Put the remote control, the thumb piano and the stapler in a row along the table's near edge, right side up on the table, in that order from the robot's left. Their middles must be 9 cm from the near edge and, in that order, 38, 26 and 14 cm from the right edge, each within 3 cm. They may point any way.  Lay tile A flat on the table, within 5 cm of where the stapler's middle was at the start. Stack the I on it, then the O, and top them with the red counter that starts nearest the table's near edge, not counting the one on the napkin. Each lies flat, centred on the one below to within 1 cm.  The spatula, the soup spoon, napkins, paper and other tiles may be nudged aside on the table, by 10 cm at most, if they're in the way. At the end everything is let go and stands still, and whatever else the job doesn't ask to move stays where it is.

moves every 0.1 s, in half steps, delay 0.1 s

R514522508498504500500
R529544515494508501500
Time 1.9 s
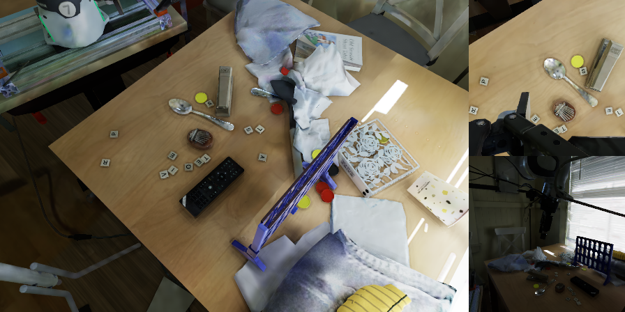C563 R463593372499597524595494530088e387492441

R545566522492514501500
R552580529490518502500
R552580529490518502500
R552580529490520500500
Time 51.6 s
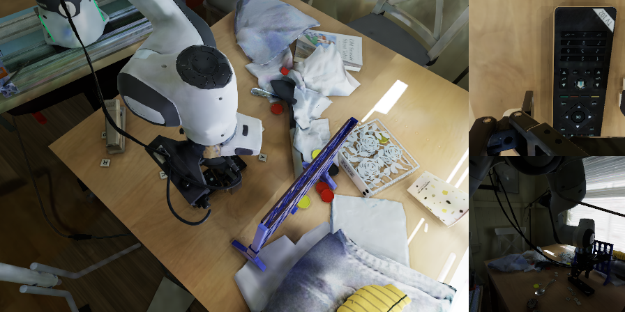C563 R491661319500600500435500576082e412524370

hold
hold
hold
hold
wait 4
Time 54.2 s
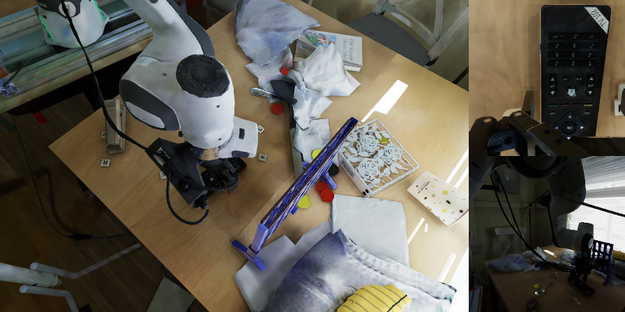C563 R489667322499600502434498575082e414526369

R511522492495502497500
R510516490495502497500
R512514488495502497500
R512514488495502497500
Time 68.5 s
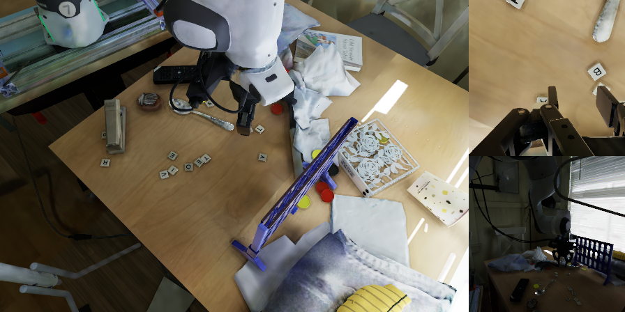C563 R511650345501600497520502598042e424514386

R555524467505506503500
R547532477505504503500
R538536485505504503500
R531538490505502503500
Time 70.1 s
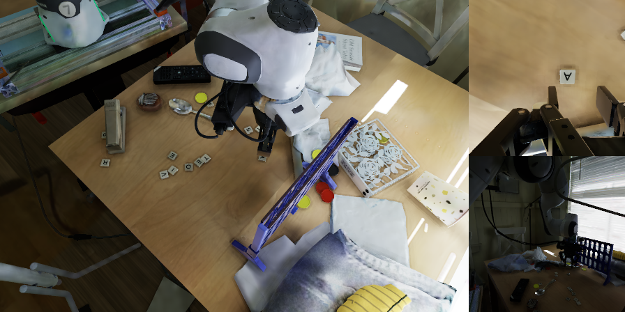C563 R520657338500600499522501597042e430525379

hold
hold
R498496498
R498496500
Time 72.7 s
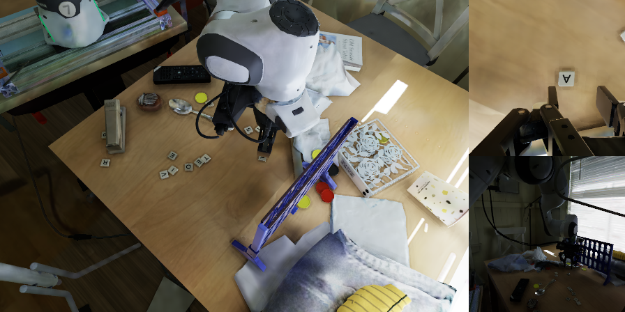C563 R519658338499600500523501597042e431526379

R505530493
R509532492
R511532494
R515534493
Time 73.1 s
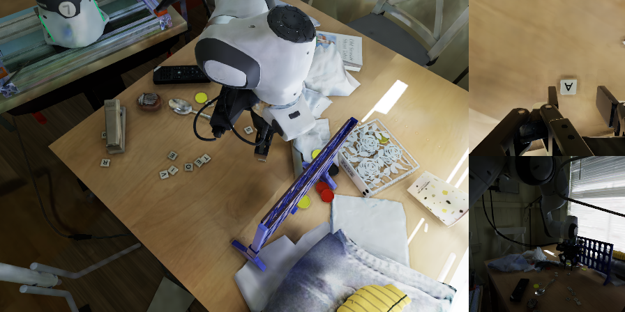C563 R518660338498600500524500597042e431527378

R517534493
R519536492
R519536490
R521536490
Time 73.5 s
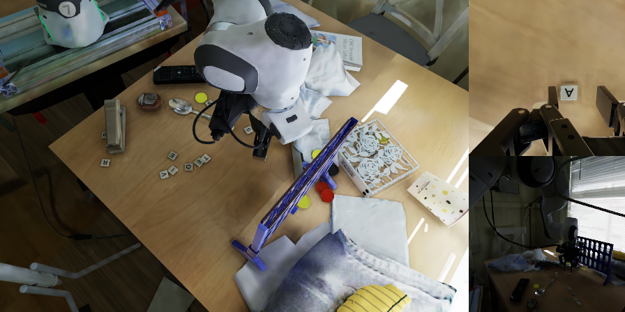C563 R518663338498600501524500597042e432528377

R521534490
R523532490
R523532490
R524530489
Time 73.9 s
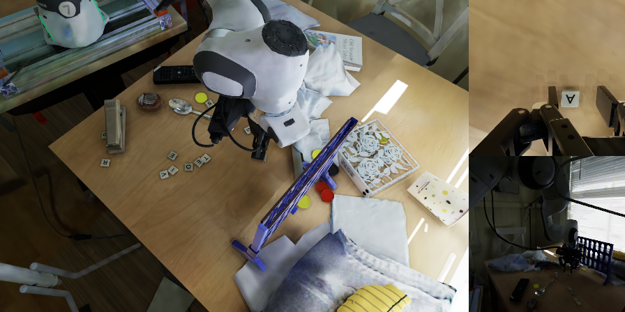C563 R517666338498600501524499597042e432529376

R524528489
R524526489
R524526489
R524524489
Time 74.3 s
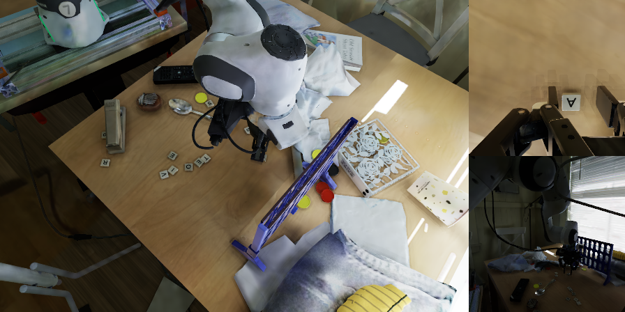C563 R517667338498600501524499597042e432530376

R524524489
R524524489
R524524489
R524524489
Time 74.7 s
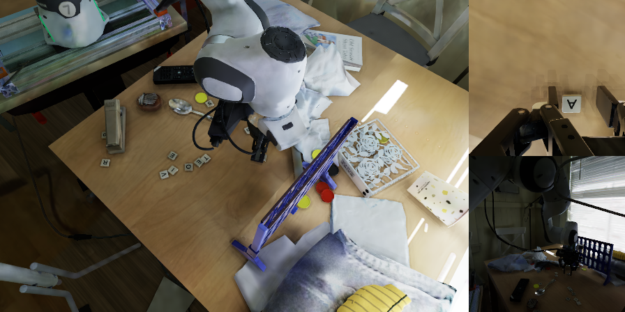C563 R517668338498600501524499597042e433531376

R524524489
R524522487
R524520487
R524518487
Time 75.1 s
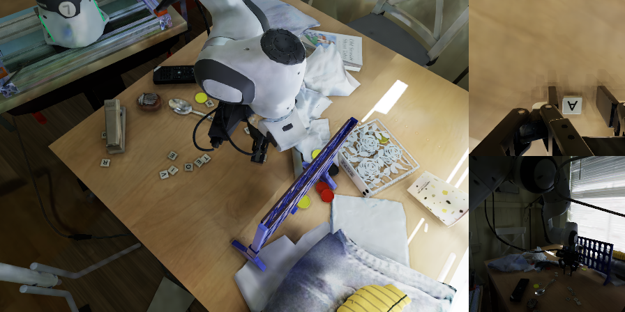C563 R517669338498600501524499597042e433532375

R523518490
R523518490
R519516492
R515512495
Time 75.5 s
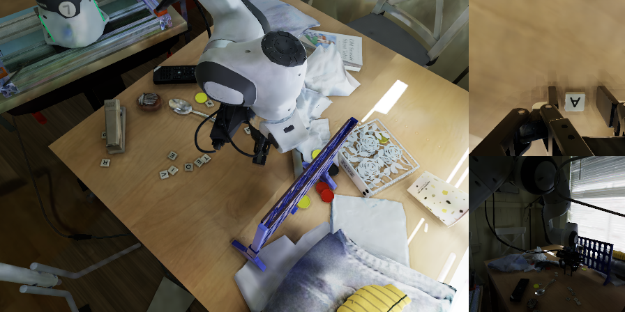C563 R519670337499600500524500597042e434533375

R508510497
R500500500
R500500500
hold
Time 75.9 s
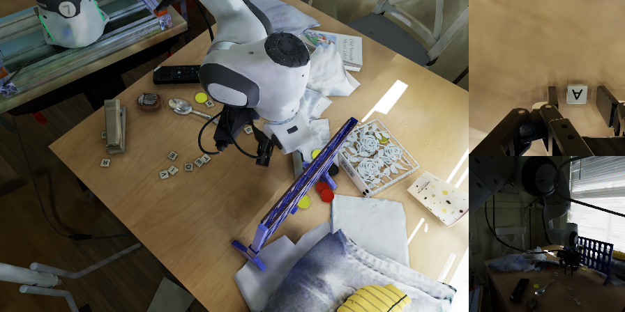C563 R521670336500600500524500597042e435533375

hold
R496498503
R494494503
R495494505
R493494505
R493494505500500502460
R493494505500500502460
R492496503500500502460
R491498504500500502470
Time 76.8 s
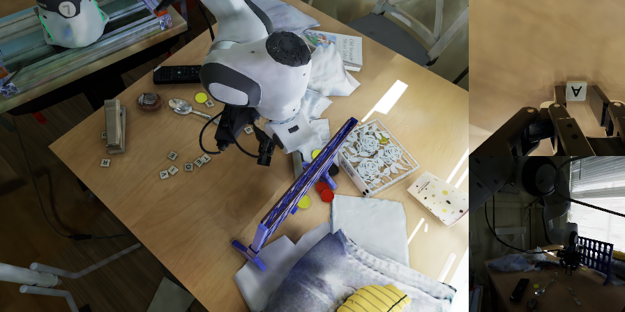C563 R521670337500600500524500597020e435533375

R488498502500500502480
R488498502500500502484
R488498502500500502484
R488498502500500502484
R488498502
R488498502
R490498502
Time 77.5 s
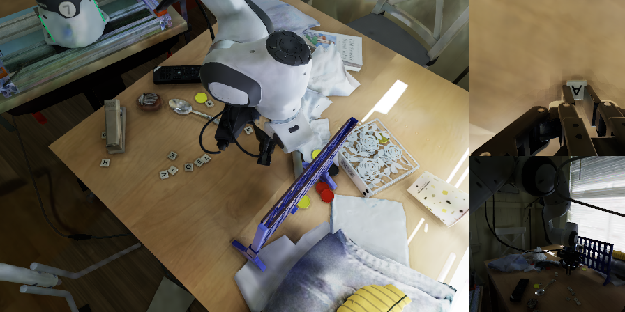C563 R521670337500600499524500597016e435533376

R492498503
R494498503
R496498503
hold
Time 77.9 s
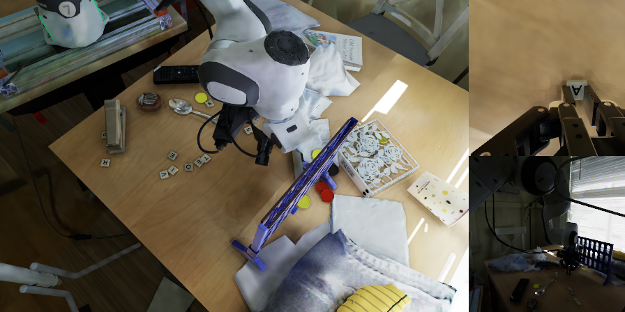C563 R520670337499600500524501597016e434533376

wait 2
R504498501
R504498501
R504498501
R504498501
R504498501
R504498501
R504498501
R504498501
R504498499
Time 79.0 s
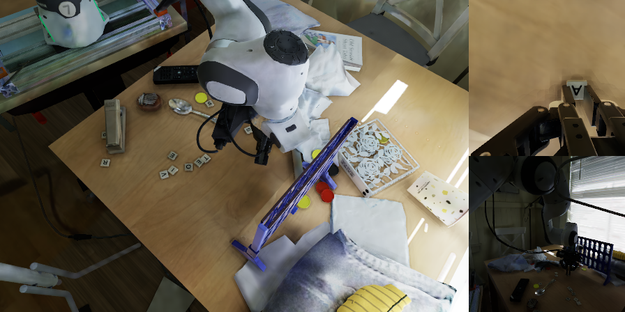C563 R519670337499600500524500597017e434532376

R504498497
R504498497
R502500498
R502500498
R501500496
R501500496
R502500498
R502500498
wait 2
R500476502500496500490
R499450506500494500490
R487440529500484500490
R471436554500474502490
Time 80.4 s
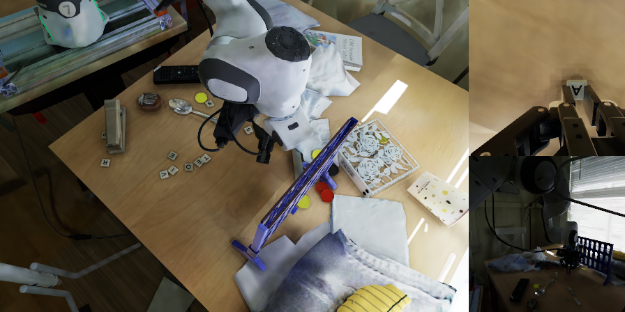C563 R521666337500600499523500597017e433530377

R458446569500470502490
R446462583500468502490
R439472589500466502490
R441480588500466500490
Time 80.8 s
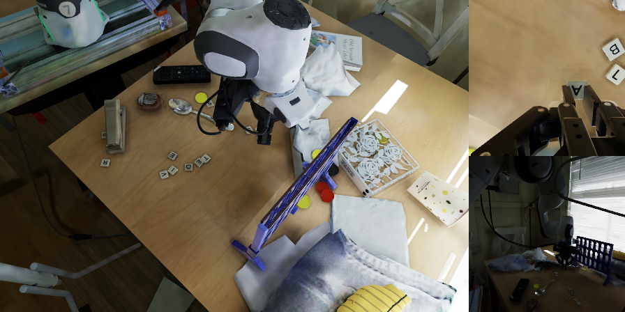C563 R517659348499600501510500600017e429523380

R443486590500464498490
R443490590497464496490
R445492587497466496490
R445494587497466496490
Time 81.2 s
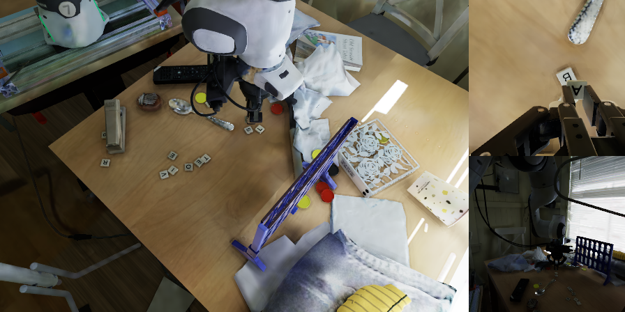C563 R511659361498600501495499600017e426517384

R447494587499464496490
R449496585499464494490
R450504582499464494490
R453510576497466494490
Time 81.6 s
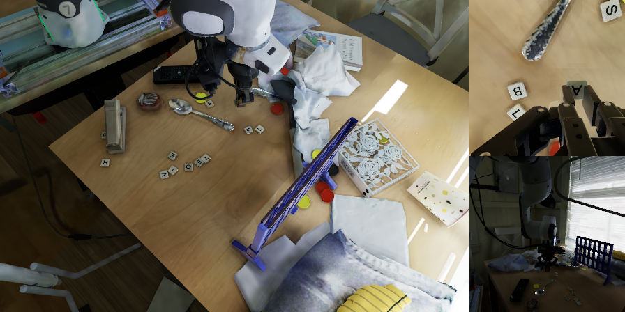C563 R504660374497600501479498598017e425512388

R457512567497470494490
R467510553499474494490
R480514536499480494490
R490518522499484494490
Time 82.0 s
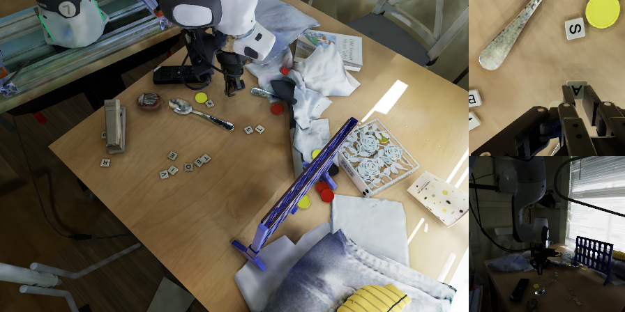C563 R499663383497600501468498595017e424511390

R498522511497488494490
R501524506499490494490
R503526508499492494490
R506526509501494496490
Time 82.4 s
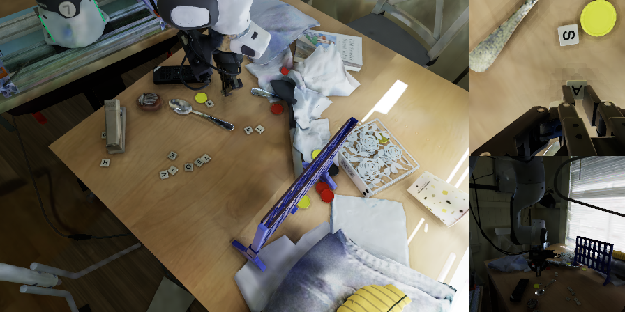C563 R497665384498600500463500593017e425511390

R506526509501496496490
R508520509
R511518504
R513518504501500494490
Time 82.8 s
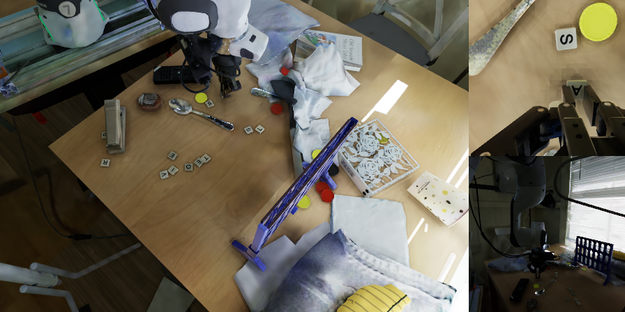C563 R496668385497600500461499592017e426513390

R514514501499500494490
R514512501
R514510501
R516508501
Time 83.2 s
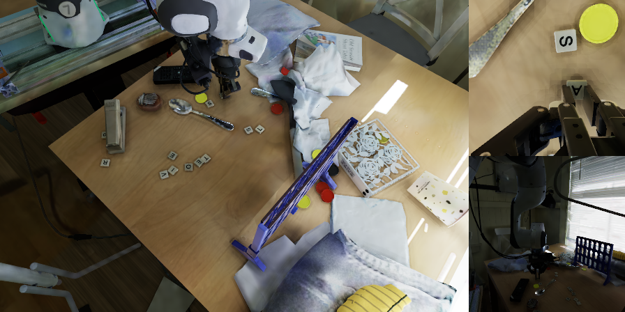C563 R496669385497600500461499592017e427513390

R516506501
R516506501501500494490
R513506502
R508506501
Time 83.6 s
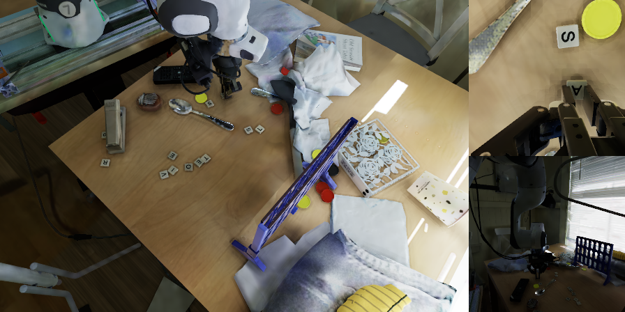C563 R498669385499600500461500592017e428513390

R504504499
hold
hold
hold
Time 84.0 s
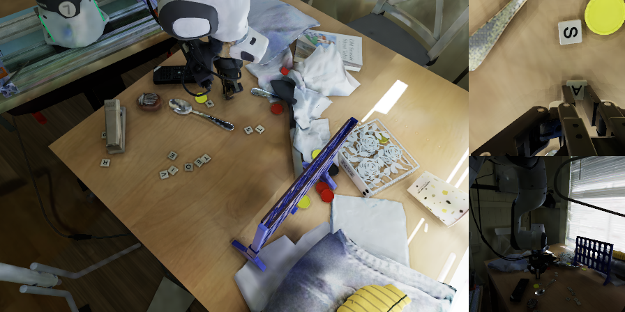C563 R498670385500600500461500592017e428514389

hold
R498498500500500500520
R498498500500500500520
R498498500500500500520
R498498500500500500512
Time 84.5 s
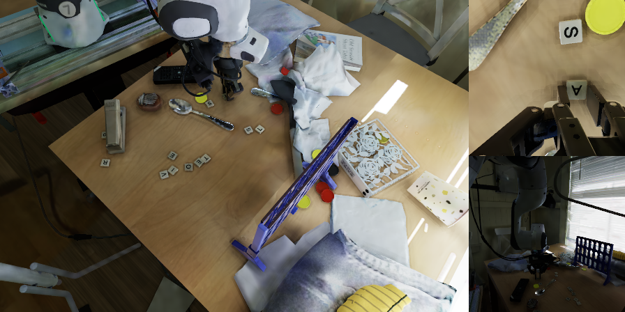C563 R498670385500600500461500592034e428514389

hold
hold
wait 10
R495468497500498500500
R493440493500494500500
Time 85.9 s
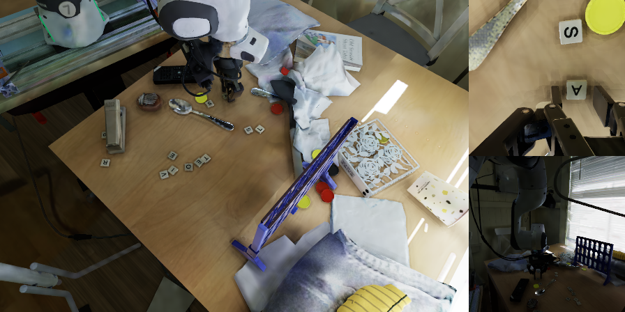C563 R498669385500600500461500592036e427513389

R478430467500488502500
R457432443499480504500
R441442425499476506500
R449462444501482506500
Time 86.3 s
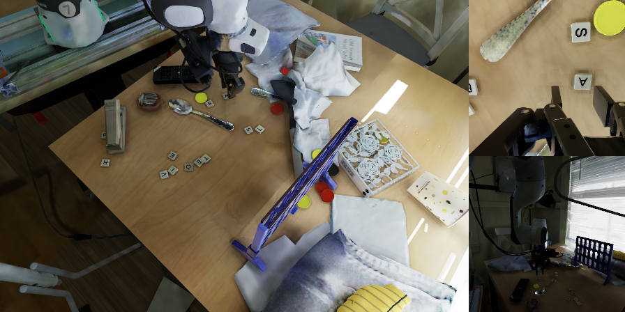C563 R497660379502600499455502589036e421509391

R449476444501482506500
R449486444503480506500
R447488434503476506500
R455490443503480504500
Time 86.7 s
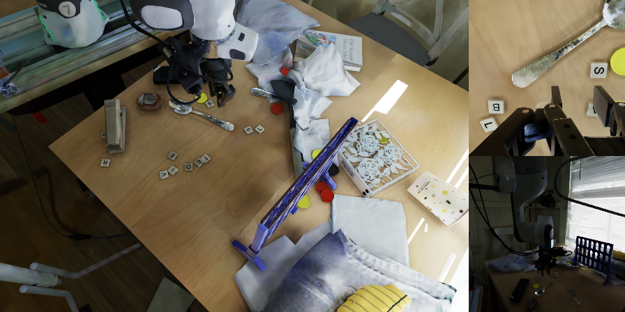C563 R490657369501600499448502585036e415507390

R456492439503480504500
R456492437503478504500
R452492429503476504500
R461494442503480504500
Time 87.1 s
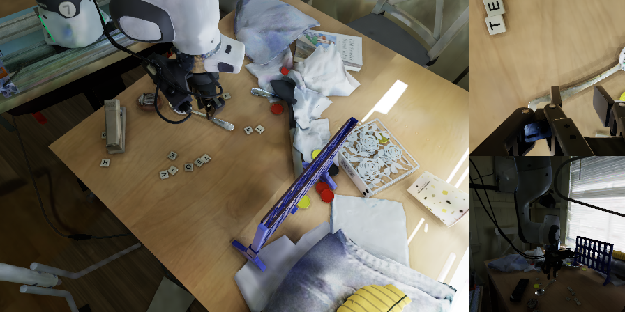C563 R483657359501600498440502580036e410506389

R462494436505480503500
R463494432505478503500
R462496424505476503500
R470498436505480503500
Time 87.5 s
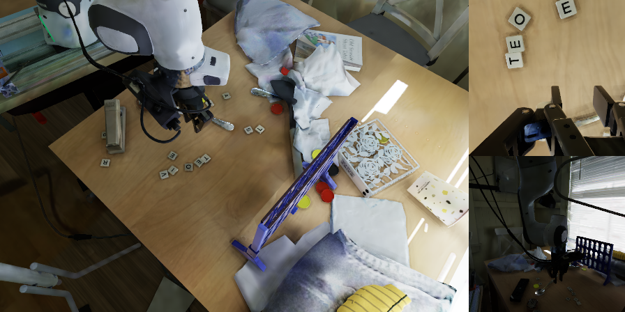C563 R476656348501600497433503574036e406506387

R472502436507480503500
R474504438506480501500
R474506436508480501500
R477508439508482501500
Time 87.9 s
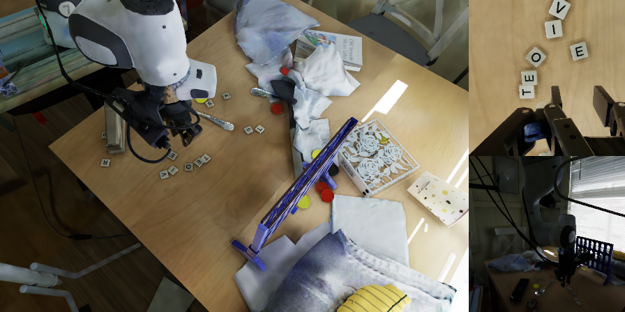C563 R470655339500600496427502568036e402507385

R486508456508486501500
R492510465508488501500
R495512472508488501500
R495512474508488501500
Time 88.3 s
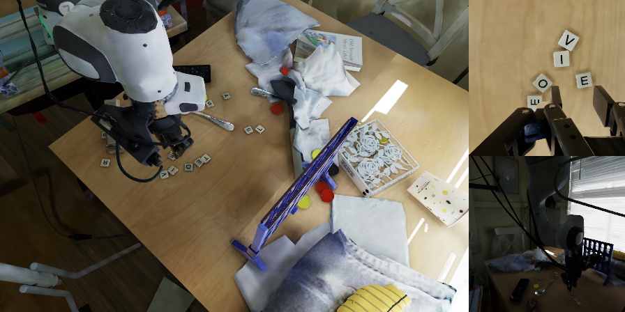C563 R466655333500600497423502564037e399508382

R495512474506490501500
R496512476506490501500
R496512476506492501500
R496512476506492501500
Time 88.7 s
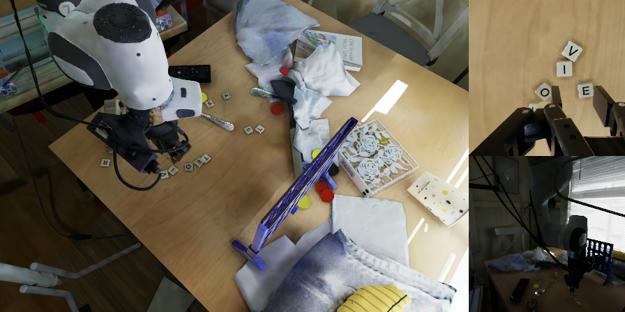C563 R465656330500600498421502562037e398509381

R494512477506492501500
R496512480506492501500
R497512486506494501500
R500510490504494501500
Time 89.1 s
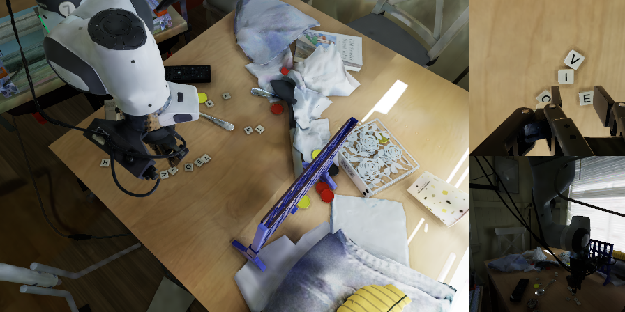C563 R464656328500600498420502560037e398510380

R501510492504494501500
R502508491504496501500
R502508491504496501500
R503508493
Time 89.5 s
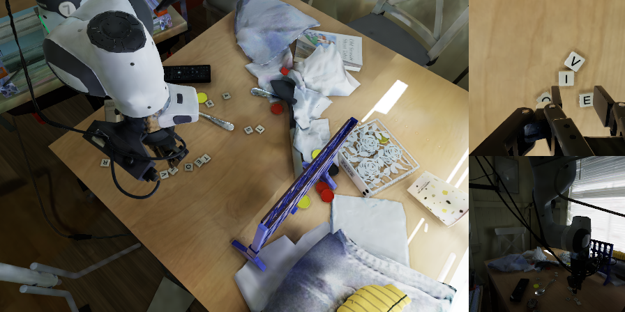C563 R464657327500600498420501559037e397511379

R503508495
R502504500
hold
hold
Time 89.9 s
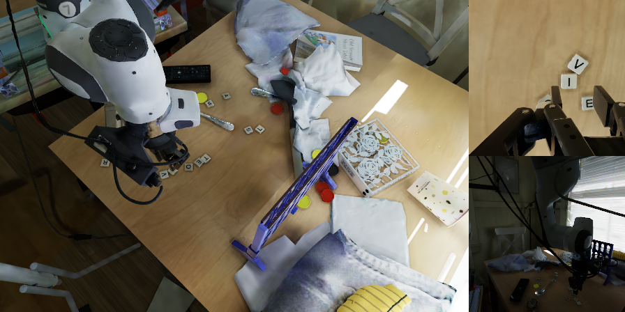C563 R464658327500600500419500558037e397512378

hold
hold
hold
hold
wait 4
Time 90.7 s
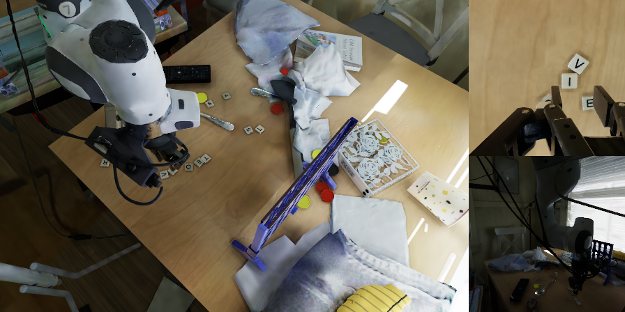C563 R464658327500600500419500559037e397512378

hold
hold
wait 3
R499500504
hold
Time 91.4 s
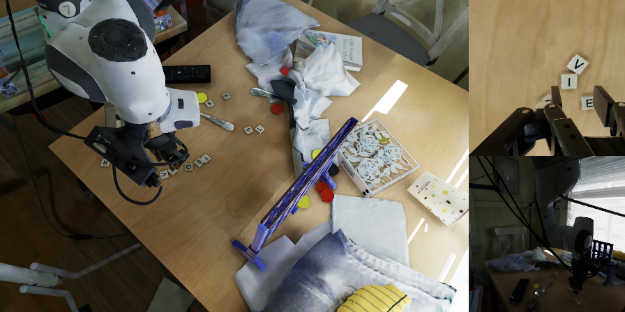C563 R464657327500600500419500559037e397512378

hold
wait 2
R503520504500500500506
R505536505500500500506
R505544505500500500505
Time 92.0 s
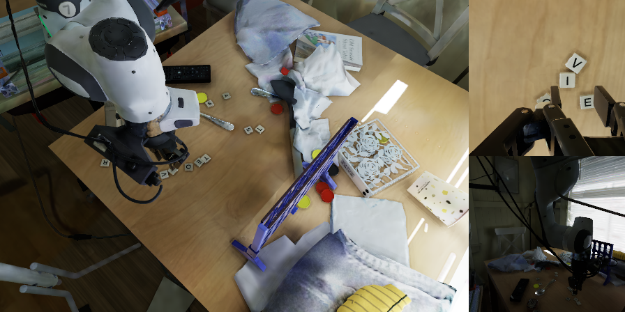C563 R464658328499600500419499559042e398512378

R508550501
R511552496
R515548491
R516544489497502494500
